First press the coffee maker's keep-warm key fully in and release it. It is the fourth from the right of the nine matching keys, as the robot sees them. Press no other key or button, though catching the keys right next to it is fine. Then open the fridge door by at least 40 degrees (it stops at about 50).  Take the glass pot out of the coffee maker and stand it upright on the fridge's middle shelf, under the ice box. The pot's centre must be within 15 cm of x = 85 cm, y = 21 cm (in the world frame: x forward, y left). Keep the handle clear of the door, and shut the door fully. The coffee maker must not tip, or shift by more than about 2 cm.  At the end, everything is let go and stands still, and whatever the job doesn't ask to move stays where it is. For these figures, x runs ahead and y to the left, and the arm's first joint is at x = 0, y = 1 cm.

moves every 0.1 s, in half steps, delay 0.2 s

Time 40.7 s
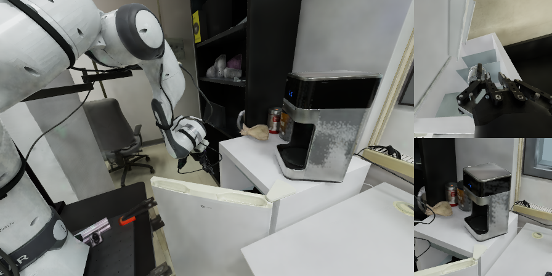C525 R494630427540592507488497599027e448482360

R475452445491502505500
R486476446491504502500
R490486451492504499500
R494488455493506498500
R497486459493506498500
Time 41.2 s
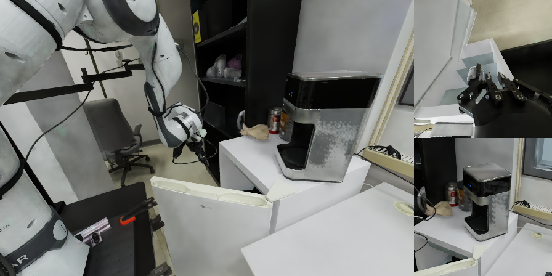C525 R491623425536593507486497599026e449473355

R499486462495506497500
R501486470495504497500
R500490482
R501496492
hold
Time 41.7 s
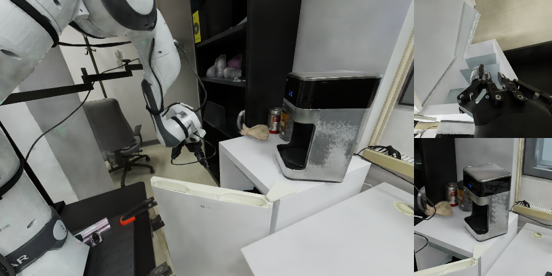C525 R491622420536593504487501599026e448471354

R500504503
R501506504
R501506507
R501506507
R501504507
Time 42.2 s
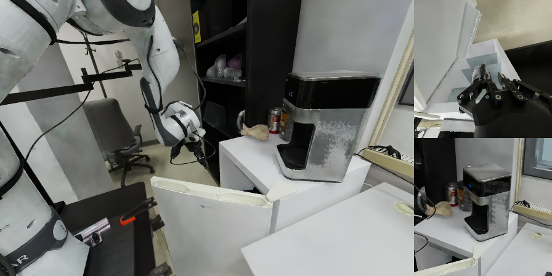C525 R491621419537593504488501599026e448469353

R502504506
R502504506
R504504505
R504504505
R504504505
R504504505
R504504505
R503502503
hold
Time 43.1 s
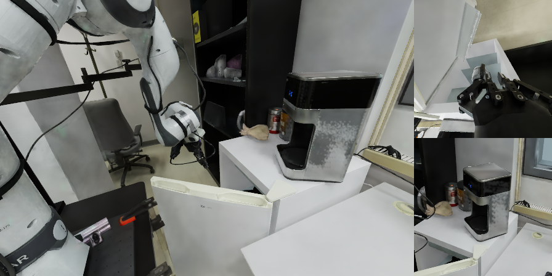C525 R490622420537593504488501599026e448470353

hold
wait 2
R481482480499498506495
R461466462499496508495
R431440436498490517490
R404416413496486524493
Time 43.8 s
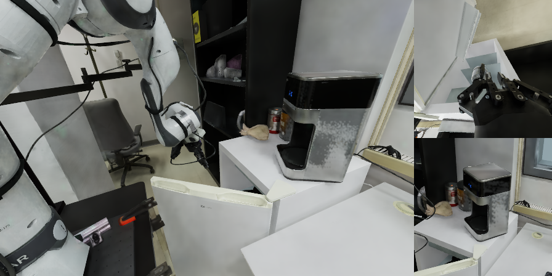C525 R489621419537593503488501599020e447467351

R390396396497484528489
R414410413498488523494
R412408407498486523500
R416420409498486523494
R413426408498486523494
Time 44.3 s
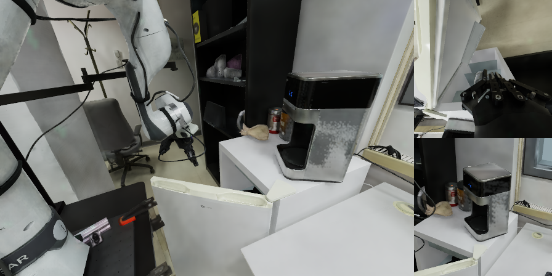C525 R476609408526597503481502598007e445455341

R419428409498486523500
R438440426500488516500
R446450420500488516500
R451458410502486514500
R447464399500486516490
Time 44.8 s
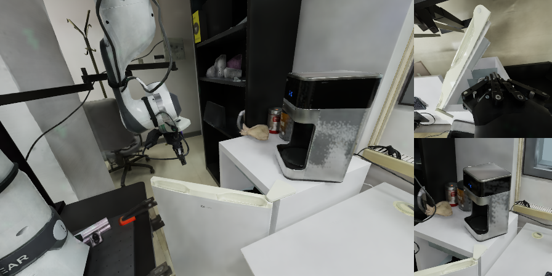C525 R466601397517599502476502597002e442446331

R458468415500488513498
R464472410501488510498
R467476408501486510500
R465482396501486510500
R474484412502488509500
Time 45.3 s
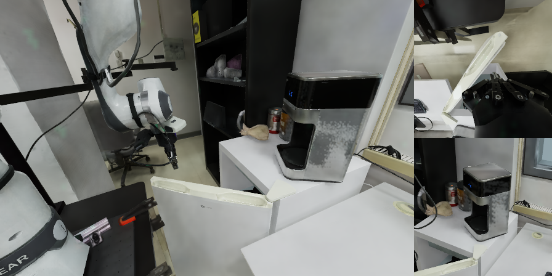C525 R459599384509600501470502595000e439440322

R475492411504488507500
R474500410504488507500
R469508401502488509500
R477504423502490506500
R486528446503492503500
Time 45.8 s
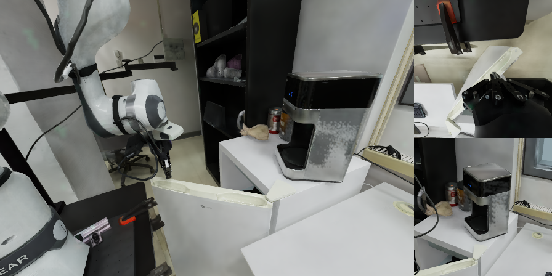C525 R455600369503600499464502593000e437438318

R495550465503494500500
R492576478
R488570492504500505500
R495572525
R505570553505500503500
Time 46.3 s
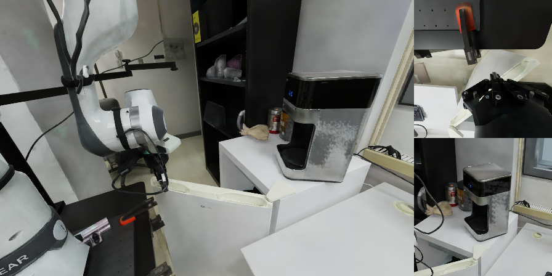C525 R454609360504600499460502592000e441442324

R509562563
R513546578506500501500e527550558
R516530588506502501500e525536534
R520514593506502498500
R531502602506500495500
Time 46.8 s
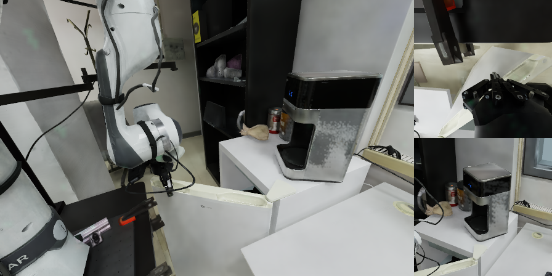C525 R456617370505600500461502592000e446450335

R535500601506498495500
R535500595506498495500
R542502590506498495500
R545502588503498495500
R545504585503498495500
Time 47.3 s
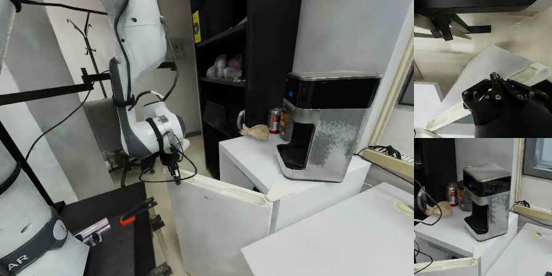C525 R462617387510599504462500592000e447454339

R549504587503498495500
R553504586503498495500
R554506583503496495500
R558506582503496495500
R561506579505496496500
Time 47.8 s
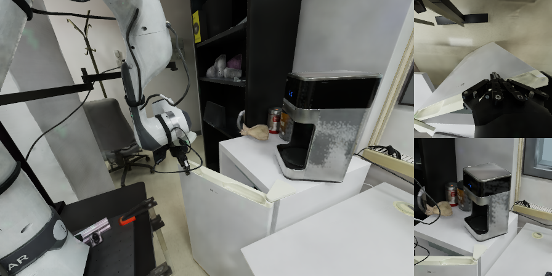C525 R473617403517598506462501592000e449458342

R562506574505498496500
R566506573505498496500
R567508571503498495500
R554508559
R555508556502496499500
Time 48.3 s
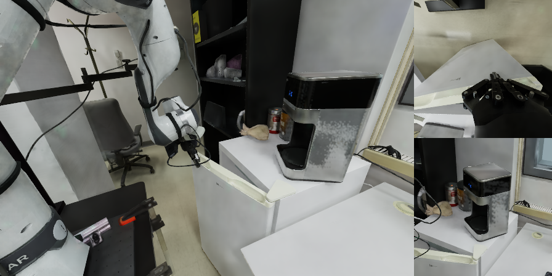C525 R485617416523597509462500593000e452464346

R559506555502496499500
R562506552502496499500
R564504551503498497500
R557506543
R549506537502498499500
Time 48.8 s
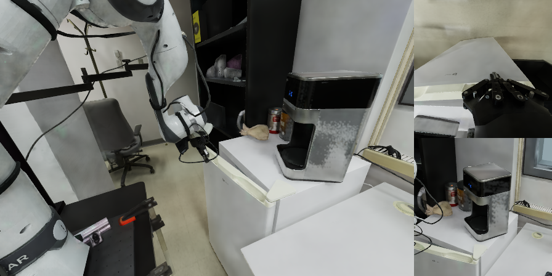C525 R495617424527596510462501592000e455469348

R541506531
R536504527
R535504526501496502500
R536502525
R525504518
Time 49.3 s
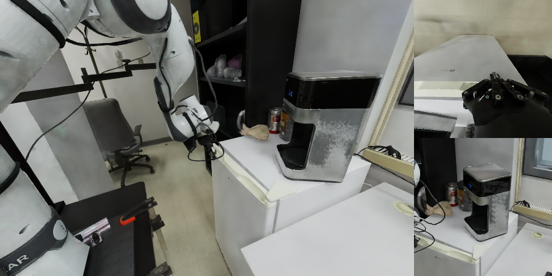C525 R503617429529595511462501593000e457473349

R515504511
R493498504
R471490493
R457456489500498503514
R443424482500498503510
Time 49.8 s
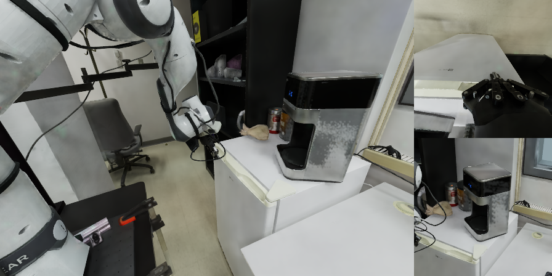C525 R504618430529595512462500592000e458473349

R445394478500498503518
R452374470498500501509
R459382464497502503540
R464400460497500503540
R471434459495498504540
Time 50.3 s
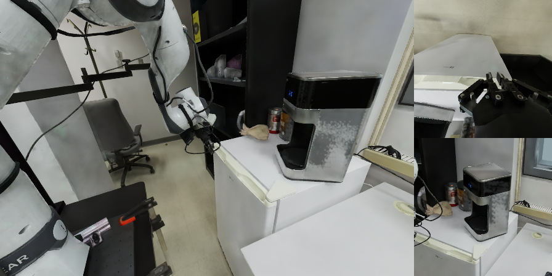C525 R498605432530594514461499592022e454466346

R478464461495498504540
R482482466495498507540
R484490472497498505538
R486492477497496505529
R486490480497496505520
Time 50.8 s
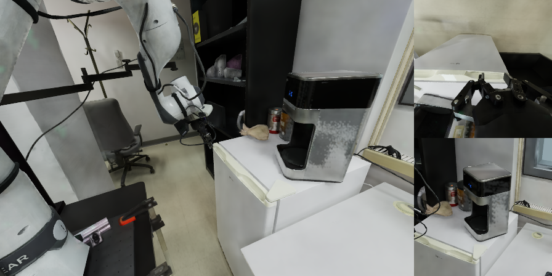C525 R496598430530594513462500593067e451458341

R489488483498496504511
R493488488
R496492493
R497496497
hold
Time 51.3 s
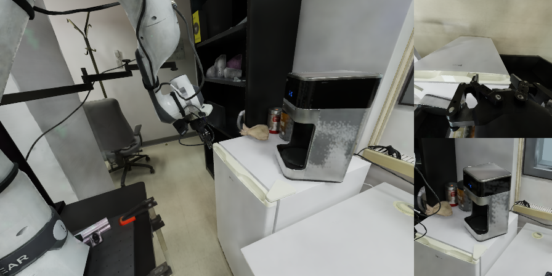C525 R494596427528595512460500592087e451457340

R500504503
R501504504
R502504506
R502504506
R502504506
R502504506
R502504506
R502504506
R502504506
R502504506
R502502506
R502502506
R502502506
R503502503
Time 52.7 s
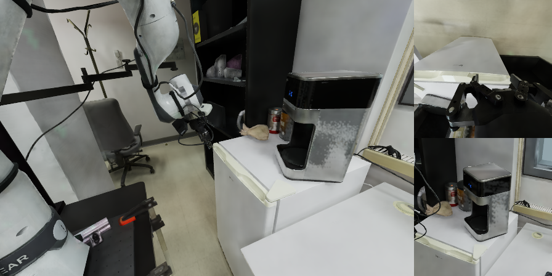C525 R494596427528595512460500592087e450456339

hold
hold
hold
hold
hold
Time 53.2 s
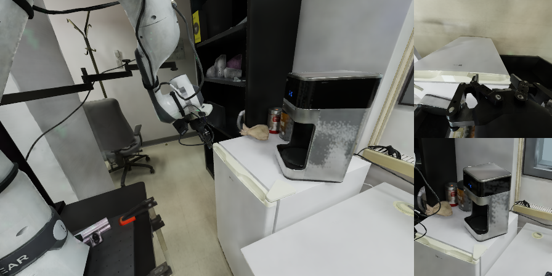C525 R494597427528595512460500592087e451457340

hold
hold
hold
hold
hold
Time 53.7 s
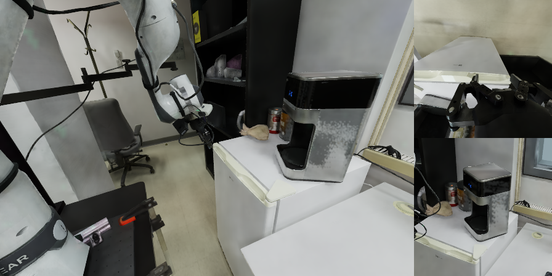C525 R494597427528595512460500592087e451457340

hold
hold
hold
hold
hold
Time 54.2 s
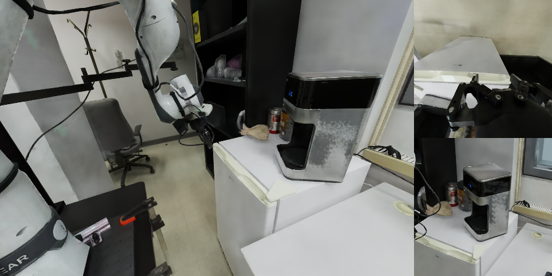C525 R494597427528595512460500592087e451457340

done
